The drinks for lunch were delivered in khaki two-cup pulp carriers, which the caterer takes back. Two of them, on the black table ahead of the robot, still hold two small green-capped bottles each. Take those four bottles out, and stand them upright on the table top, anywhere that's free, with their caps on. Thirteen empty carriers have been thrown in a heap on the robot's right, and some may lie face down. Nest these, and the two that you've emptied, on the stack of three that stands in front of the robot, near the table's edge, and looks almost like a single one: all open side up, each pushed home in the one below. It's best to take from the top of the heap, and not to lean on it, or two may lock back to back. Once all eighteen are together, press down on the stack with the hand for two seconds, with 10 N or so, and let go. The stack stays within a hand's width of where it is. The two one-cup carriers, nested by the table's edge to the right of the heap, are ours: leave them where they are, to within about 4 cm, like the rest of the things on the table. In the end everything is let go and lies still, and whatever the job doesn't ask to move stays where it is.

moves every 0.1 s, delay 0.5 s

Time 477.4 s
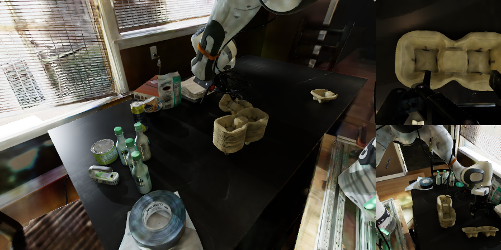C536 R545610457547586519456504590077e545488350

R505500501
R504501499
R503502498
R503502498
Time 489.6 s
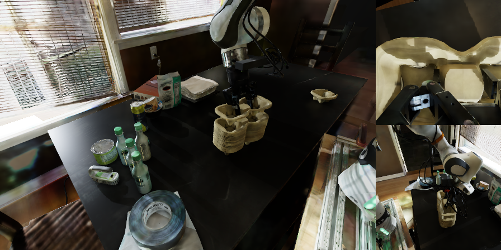C536 R547596398520591463412500452057e581455347

R500498499
hold
hold
hold
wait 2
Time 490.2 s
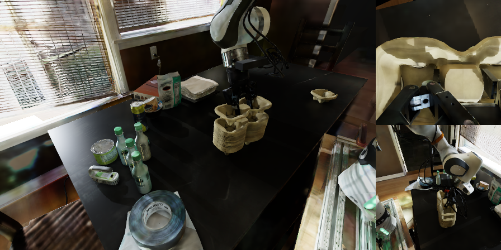C536 R547595398520591463412500453057e581455347

hold
R500503500
R501506500499500500490
R501509500
R500508501
R500511502
R499513503
R499516504
R499514504
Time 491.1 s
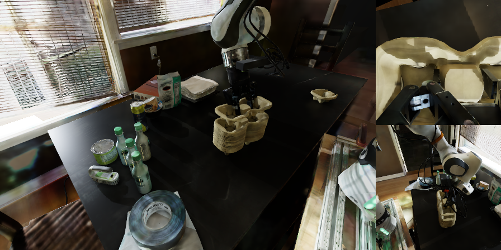C536 R547596397520591462412499453057e581455347

R499515504
R499516504
R499516504
R499514504
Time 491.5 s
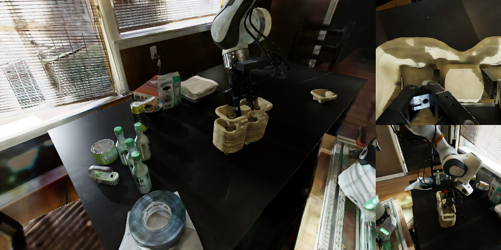C536 R547597397519590462412499453057e581455347

R499515504
R499515505
R499517505
R499515505
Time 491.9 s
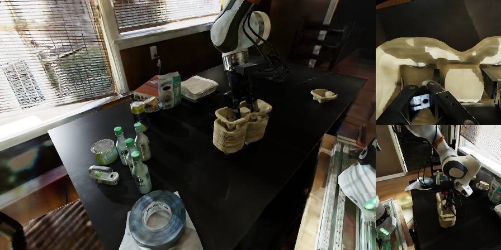C536 R547599397519590462412499453057e580456347

R499515505
R499515505
R498516505
R498514505
